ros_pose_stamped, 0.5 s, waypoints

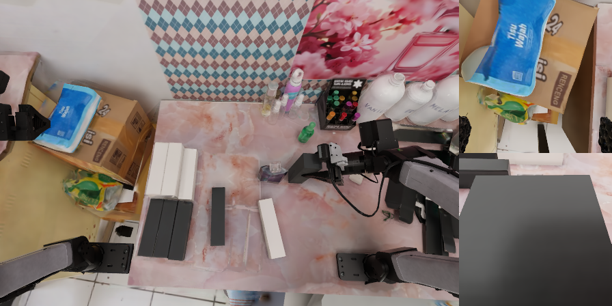R 255 -203 109, 2 87 -49, 100 -1 2, 40. L 278 453 300, 46 1 -89, 3 -100 0, 94. Camera 59 -1 725, 36 2 -93, 3 -100 -1
right_pose: {position: {x: 0.2554, y: -0.2035, z: 0.1093}, orientation: {x: -0.610, y: -0.612, z: -0.363, w: 0.348}}
right_gripper: {position: 0.0395}
left_pose: {position: {x: 0.2778, y: 0.4531, z: 0.3002}, orientation: {x: -0.972, y: -0.015, z: -0.234, w: 0.003}}
left_gripper: {position: 0.0940}

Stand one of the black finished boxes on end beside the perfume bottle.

right_pose: {position: {x: 0.2558, y: -0.1970, z: 0.1007}, orientation: {x: -0.613, y: -0.615, z: -0.351, w: 0.350}}
right_gripper: {position: 0.0377}
left_pose: {position: {x: 0.2778, y: 0.4530, z: 0.3003}, orientation: {x: -0.972, y: -0.015, z: -0.234, w: 0.003}}
